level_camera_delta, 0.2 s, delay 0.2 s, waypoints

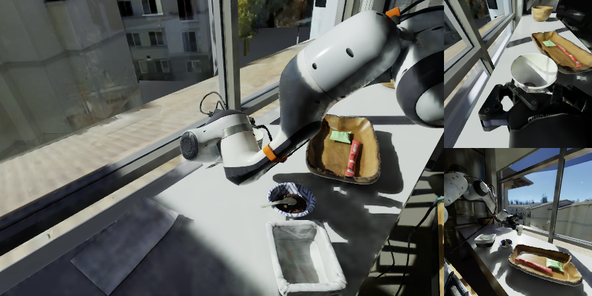R 69 511 743, 50 52 69, 81 1 -59, 78. Camera 645, -4 56 83, 100 7 0

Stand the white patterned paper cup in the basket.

R505494498498499500499
